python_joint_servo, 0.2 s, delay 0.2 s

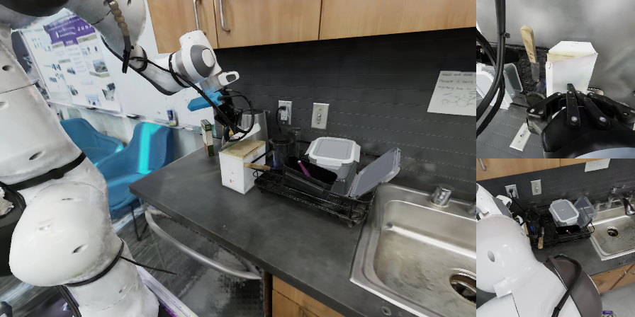R joints -26 -8 36 -128 -16 132 21, 550 50 224, 21 -25 -95, 5 97 -24, 1. Camera -64 -407 504, 71 53 -45, 57 -82 -7
arm.servo_j([-0.462, -0.136, 0.636, -2.240, -0.279, 2.302, 0.364])
arm.gripper.move(0.001)

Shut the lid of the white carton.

arm.servo_j([-0.463, -0.152, 0.545, -2.357, -0.131, 2.476, 0.192])
arm.gripper.move(0.000)
